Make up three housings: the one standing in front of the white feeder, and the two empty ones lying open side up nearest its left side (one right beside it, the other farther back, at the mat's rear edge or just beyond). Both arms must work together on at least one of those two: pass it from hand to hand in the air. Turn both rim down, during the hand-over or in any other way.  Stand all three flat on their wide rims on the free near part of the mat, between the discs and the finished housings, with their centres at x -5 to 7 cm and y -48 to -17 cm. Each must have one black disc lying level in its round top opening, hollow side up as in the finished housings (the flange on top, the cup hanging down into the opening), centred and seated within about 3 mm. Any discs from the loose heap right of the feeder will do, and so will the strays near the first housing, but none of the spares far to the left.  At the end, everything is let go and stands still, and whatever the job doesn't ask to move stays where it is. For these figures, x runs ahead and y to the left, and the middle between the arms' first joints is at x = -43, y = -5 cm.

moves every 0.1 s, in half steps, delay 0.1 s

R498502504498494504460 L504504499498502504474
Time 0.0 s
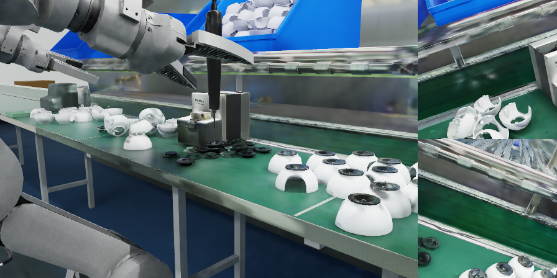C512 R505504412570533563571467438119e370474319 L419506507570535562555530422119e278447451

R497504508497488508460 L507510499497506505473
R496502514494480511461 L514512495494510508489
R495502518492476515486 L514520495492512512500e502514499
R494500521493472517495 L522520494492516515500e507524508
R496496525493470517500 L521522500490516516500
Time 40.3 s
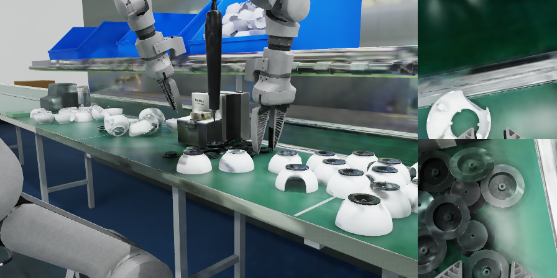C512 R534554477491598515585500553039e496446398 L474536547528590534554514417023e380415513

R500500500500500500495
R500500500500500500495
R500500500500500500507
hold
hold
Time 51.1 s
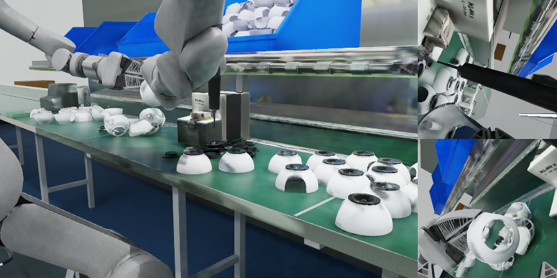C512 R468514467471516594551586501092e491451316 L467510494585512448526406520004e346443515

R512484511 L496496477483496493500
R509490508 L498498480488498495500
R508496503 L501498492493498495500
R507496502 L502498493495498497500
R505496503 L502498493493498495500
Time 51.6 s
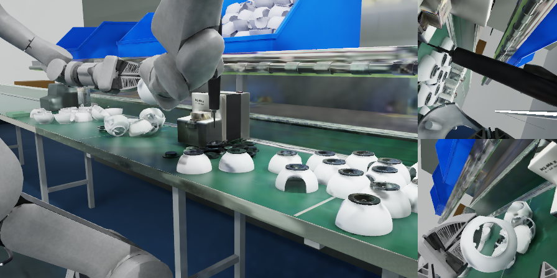C512 R468514467471515594551586502092e492449318 L466509490586502449521407531004e346447514

Re512484514 L502494493490498495500
Re515482514 L501498492492498497500
R502490506 L501496492493498495500
R499504498 L502496493495498497500
R497506497 L502498496
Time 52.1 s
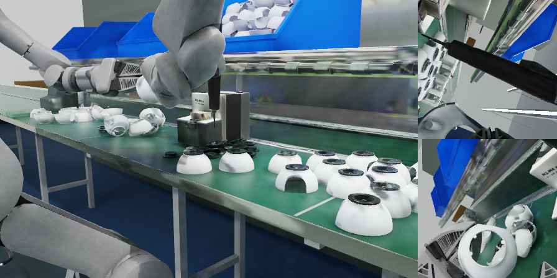C512 R469513468471515595552586502092e494447319 L466508488586496450518409537004e347449514

Re508488509 L504496502
Re507488508 L504498505
R503494503 L504500505
L504500505
R500504497
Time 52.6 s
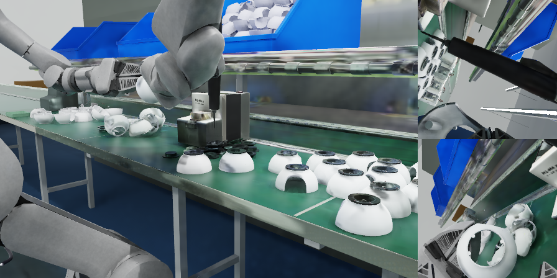C512 R468513468471515595552586502092e495446320 L466508487587496450517409538004e347449513

R500504497
hold
hold
hold
R493502519497500500500
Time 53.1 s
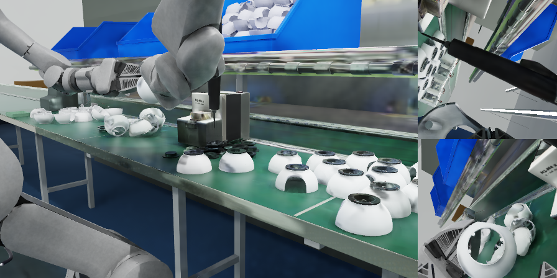C512 R468513468471515595551586502092e495446321 L466508488587496450517409538004e347449513

R488504537496500498500
R484498530
R484502525497498500500
R488502529
R485498529
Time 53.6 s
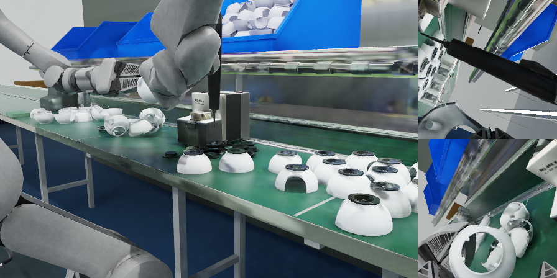C512 R467514474472518594552585499092e498446326 L466508488587496450517409538004e347449513

R487502522497498500500
R492502515
R492500512
R493500514
R496500514
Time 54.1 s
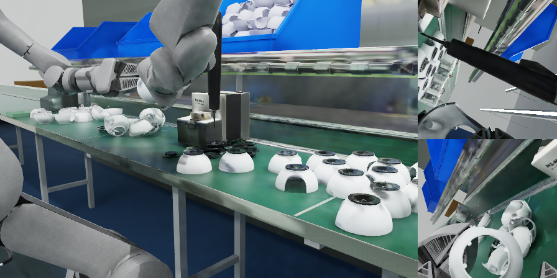C512 R465515478471519594552585499092e500447330 L466508488587496450517409538004e347449513

R498500513
R498502513
R496502511
R498500507500500500495
R500498506502500499495
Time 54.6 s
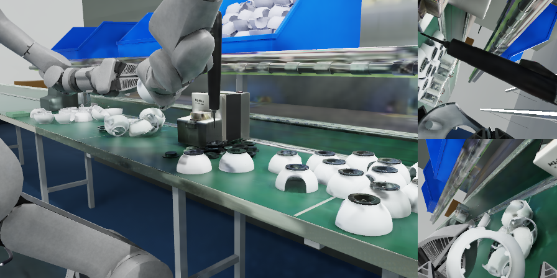C512 R464515481471519594552585499091e501447333 L466508488587496450517409538004e347449513

R500498503502500499492
R500498503500500500492
R500498503500500500492
R498498501500500500492
R498500501500500500492
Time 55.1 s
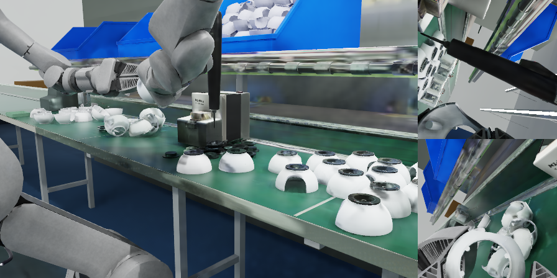C512 R464515481471519594552585499074e502448333 L466508488587496450517409538004e347449513

R497500500500500500492
R499500498500500500492
R499500498500500500492
R499500498500500500495
R500500500500500500495
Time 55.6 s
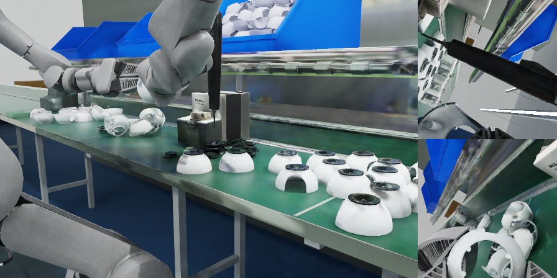C512 R464515481471519594552585499067e502448333 L466508488587496450517409538004e347449513

R500500500500500500506
hold
hold
hold
L499498498500500500521
L499498498500500500521
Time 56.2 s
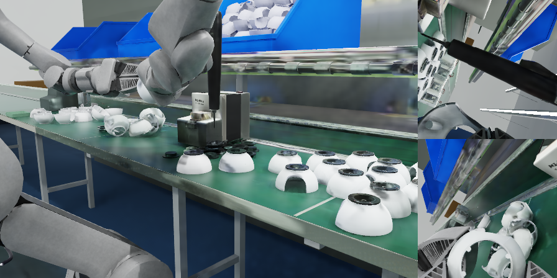C512 R464515481471519594552585499067e502448333 L466508488587496450517409538008e347449513

L500500500500500500513
hold
hold
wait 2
R505498485500498497500 L485502508
R512496468499496496500 L471502515
